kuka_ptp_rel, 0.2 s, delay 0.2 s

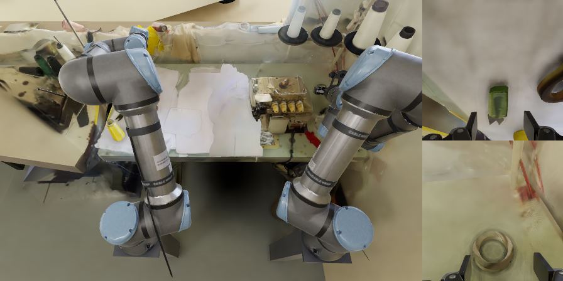R joints 63 -54 125 -210 -78 -14, 653 -458 42, 75 -15 -65, -16 -99 4, 71. L joints -74 -131 -78 -93 116 35, 563 470 46, -57 29 -77, -46 -89 1, 54. Camera -123 50 939, 48 3 -88, 3 -100 -2

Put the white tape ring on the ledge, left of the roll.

R: PTP_REL {A1 -0.10, A2 0.52, A3 -0.05, A4 -0.94, A5 0.32, A6 0.22}
R: GRIP(70.1)
L: GRIP(53.5)
